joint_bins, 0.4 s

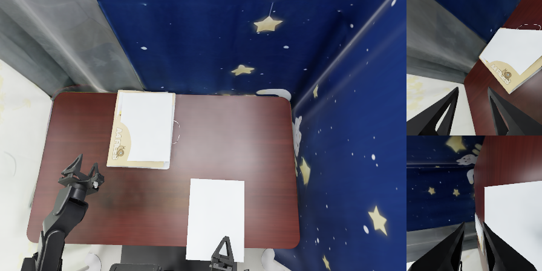R joints 58 9 14 -118 -88 22 -27, 130 -199 92, 97 -20 -16, -15 5 -99, 33. L joints -9 -28 2 133 -11 -28 -48, 362 254 200, 93 -3 -38, -32 -56 -76, 55. Camera 211 -120 1078, 27 1 -96, 3 -100 0

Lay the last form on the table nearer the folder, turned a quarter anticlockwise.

146 125 126 149 134 172 118 88 128 128 128 128 128 128 128 143
